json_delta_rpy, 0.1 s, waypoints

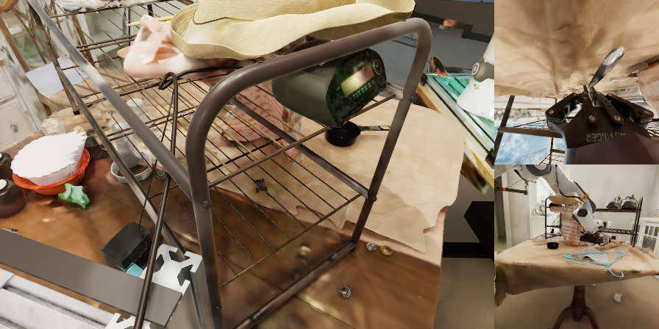R 816 115 49, 69 30 -66, -39 92 1, 8. Camera 661 892 496, 4 -76 -64, -100 -6 0

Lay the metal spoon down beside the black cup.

{"arm": {"position": {"x": 2.8, "y": -0.5, "z": -2.8}, "rotation": {"roll": -0.4, "pitch": -0.3, "yaw": -0.5}, "grip": 0.00}}
